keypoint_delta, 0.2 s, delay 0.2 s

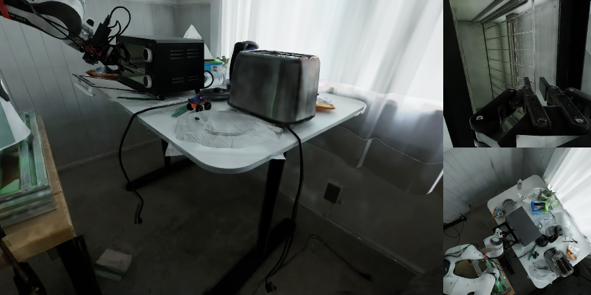R -361 152 929, 65 57 50, -45 82 -35, 20. Camera 243, 1 48 88, 100 -3 0

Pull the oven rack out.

R500501501504497500500504498
